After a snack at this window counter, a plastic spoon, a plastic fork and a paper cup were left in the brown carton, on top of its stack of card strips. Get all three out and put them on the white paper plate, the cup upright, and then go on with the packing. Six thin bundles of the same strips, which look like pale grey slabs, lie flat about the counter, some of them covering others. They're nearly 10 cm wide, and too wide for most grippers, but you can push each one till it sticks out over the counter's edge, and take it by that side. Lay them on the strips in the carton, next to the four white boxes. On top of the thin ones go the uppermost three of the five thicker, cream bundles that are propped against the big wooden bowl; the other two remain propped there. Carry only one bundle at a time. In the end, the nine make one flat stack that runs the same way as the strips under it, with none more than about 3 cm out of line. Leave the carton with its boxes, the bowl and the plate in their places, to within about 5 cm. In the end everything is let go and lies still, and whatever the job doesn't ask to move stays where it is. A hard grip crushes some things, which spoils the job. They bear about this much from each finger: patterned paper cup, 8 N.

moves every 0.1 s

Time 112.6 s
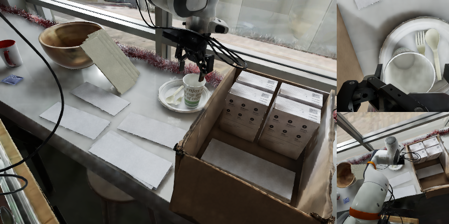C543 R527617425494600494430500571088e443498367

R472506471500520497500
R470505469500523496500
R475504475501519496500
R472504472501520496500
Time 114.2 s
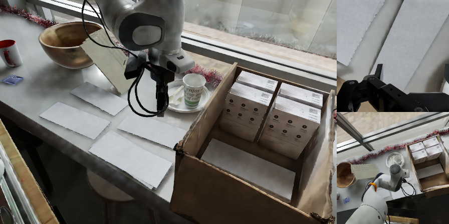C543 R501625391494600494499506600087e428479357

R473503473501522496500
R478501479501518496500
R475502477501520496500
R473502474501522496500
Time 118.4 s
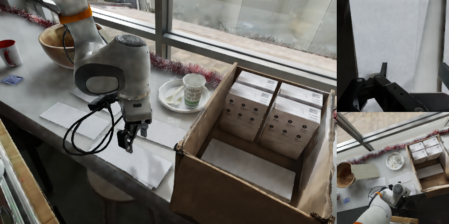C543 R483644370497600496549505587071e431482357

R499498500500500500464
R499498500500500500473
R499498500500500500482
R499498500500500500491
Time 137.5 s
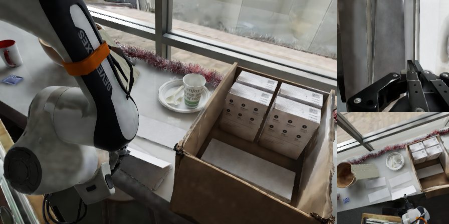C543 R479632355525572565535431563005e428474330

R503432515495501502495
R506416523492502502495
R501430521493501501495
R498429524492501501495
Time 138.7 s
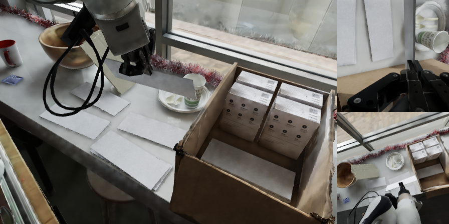C543 R496576375521589540542455579005e380464334

R527489495497501507495
R530499494498500507495
R534504492498500507495
R540506491498500506495
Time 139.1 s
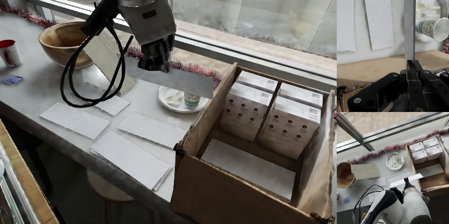C543 R507574372520591536544459580005e388464335

R533506493499500506495
R534506493499499506495
R535506492499499506495
R540505490498499506495
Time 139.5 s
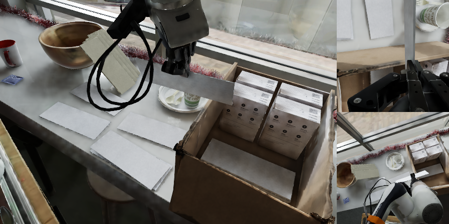C543 R518575369519592533545462581005e400464335

R532505492499499506495
R534505491499500506495
R536506490499500506495
R540505488498500506495
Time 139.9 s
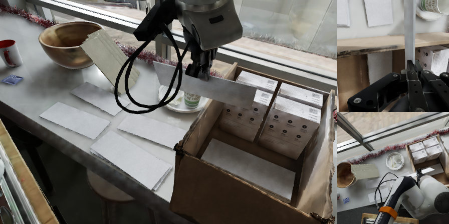C543 R530575366518593531545464582005e411467333

R532505490499499506495
R534506489499499506495
R536506488498499506495
R540505487497500506495
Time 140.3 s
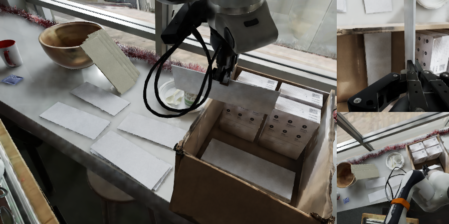C543 R542576363517594529546467582005e421471332

R533505489498500506495
R534506489498500506495
R536507489498499506495
R539506488497499506495
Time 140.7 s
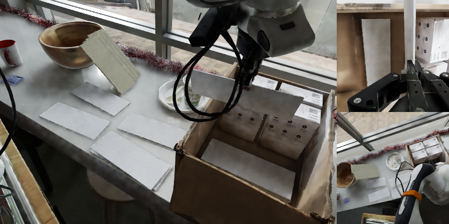C543 R553577360515595527547469583005e431476330

R533506490497499505495
R531506492497500505495
R526506493497500505495
R522505494498500505495
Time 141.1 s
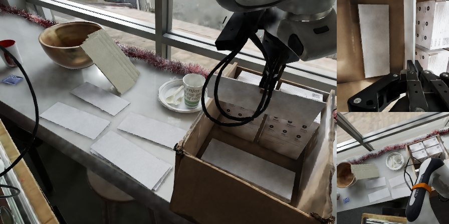C543 R563578357515596525548471583005e439482329

R518504494498499505495
R514504495498499505495
R510504495498499505495
R508504496497499505495
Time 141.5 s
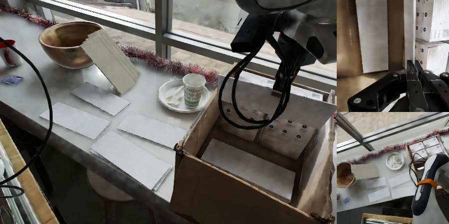C543 R569578356514596525548472583005e444486329

R506503497497499505495
R505503497497499505495
R505503497498499504495
R503503497498500504495
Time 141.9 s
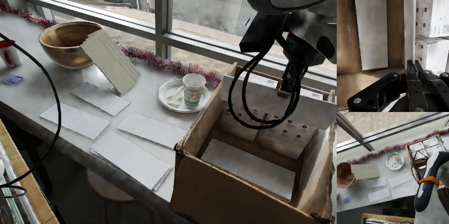C543 R572578356513596524548472583005e447488329

R499504497498500504495
R496503497498499504495
R494503498498499504495
R494502498498499505495
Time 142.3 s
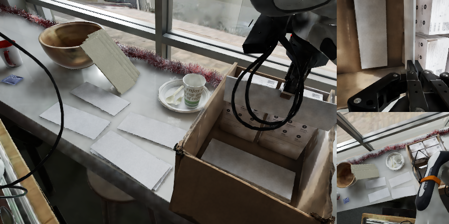C543 R573578355513596524548473583005e448489329

R493502498498499505495
R495502499498499503495
R497502500
R498501500
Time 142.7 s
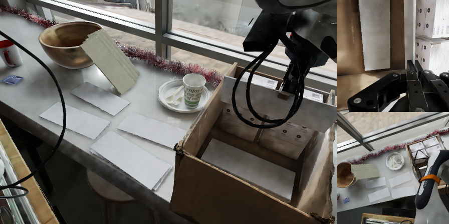C543 R572579355510597522548475584005e448490330

hold
hold
hold
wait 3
R500515500500501500495
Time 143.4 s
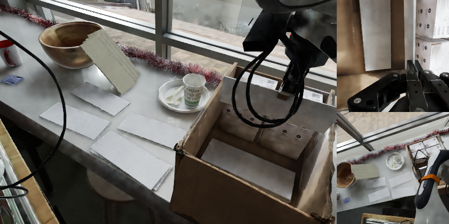C543 R572579355510597522548476584005e448490330

R501530500
R501541500500502500495
R502549500500503499495
R503552501501504498495
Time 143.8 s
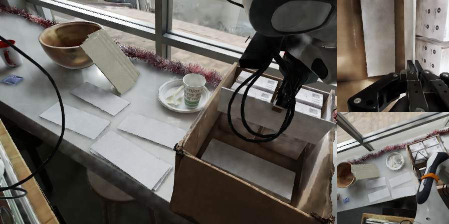C543 R572590354508597522550477584005e451494331

R503549502501504498495
R502548502501504498495
R502545502501504497495
R502542502502503497495
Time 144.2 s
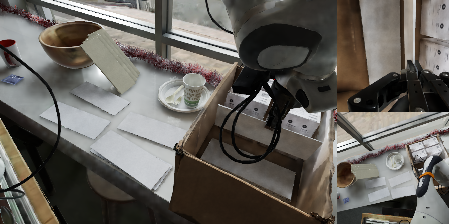C543 R572605354508597521552478583005e455499331

R501530502502503497495
R501525502502502498495
R501521502501502497495
R502519502501501497495
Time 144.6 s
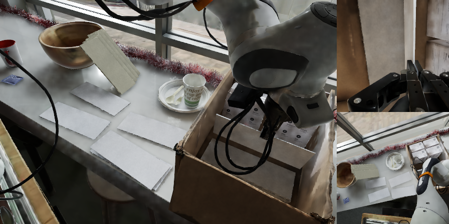C543 R572613354508598521553478582005e457502332

R502515502502501497495
R501514502502501497495
R501512501502501497495
R501511501502500497495
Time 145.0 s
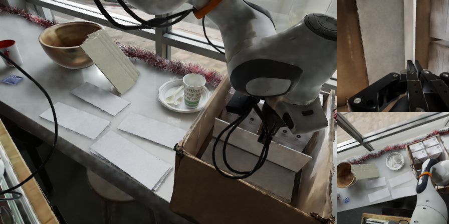C543 R572617355508597521554478581005e458504332

R501510501501500497495
R501510501501500497495
R502510501501500497495
R502509501502500497495
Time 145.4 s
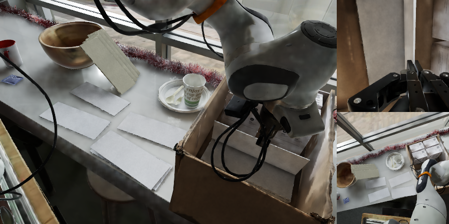C543 R572620355508598520554478581005e459505332

R502506501502500497495
R502504501502500497495
R502502501502499497495
R502501501501499497495
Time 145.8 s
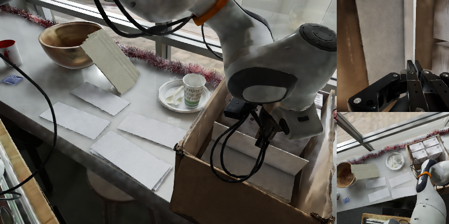C543 R572621355509597521554478581005e459506332

R502501501501499497495
hold
hold
hold
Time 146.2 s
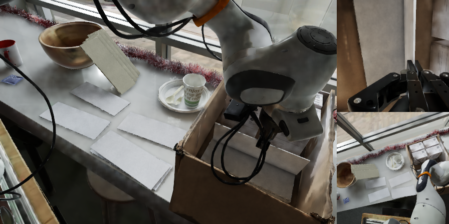C543 R573621355511597522553476581005e459506332

hold
hold
hold
hold
hold
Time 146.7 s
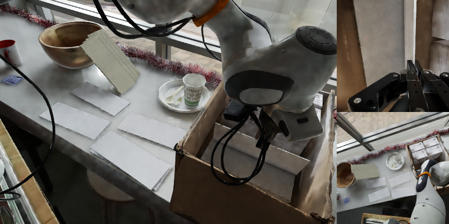C543 R573621355511597522553476581005e459506332

R498500500
R498500500
R498500500
R497502499500500501535
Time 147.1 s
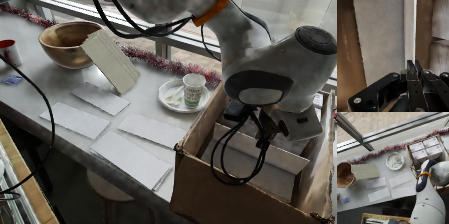C543 R573621355511597522553476581005e459505332

R497504498500499500535
R496505497500499500534
R498505496500498500525
R499504495500498500516
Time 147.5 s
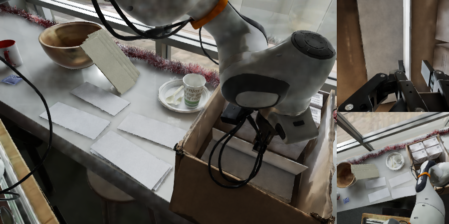C543 R571623354510597521552477582036e459505332

R501504495501498499508
R501504495
R501505495501498499500
R501505495
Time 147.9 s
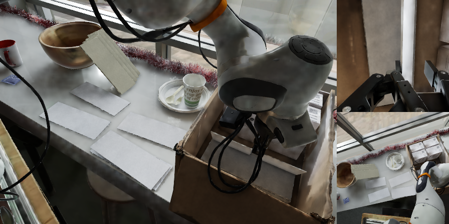C543 R570625353510597521550477583040e459505332

R502505495
R501507494501499499500
R501509492
R499512489
